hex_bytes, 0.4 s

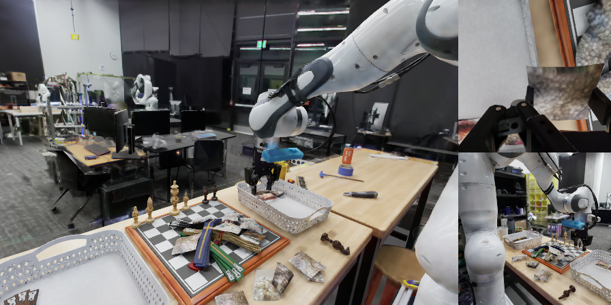R 135 321 734, 2 100 -1, -89 1 -45, 57. Camera 443, 1 24 97, 100 -6 0

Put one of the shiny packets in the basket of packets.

969411A867F87EE6E6CA2
